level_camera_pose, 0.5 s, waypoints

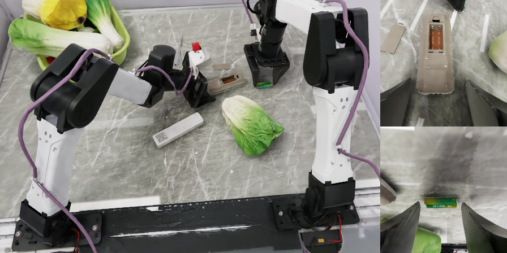R 232 695 553, 1 100 -4, 99 0 15, 60. L 56 694 523, 89 33 30, 34 -6 -94, 79. Camera 715, 0 87 49, 100 0 0
R558674388501600496599500515060 L514673381589533530534494406079

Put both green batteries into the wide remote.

R558674388501600497599500515060 L514671383589530534536498407080
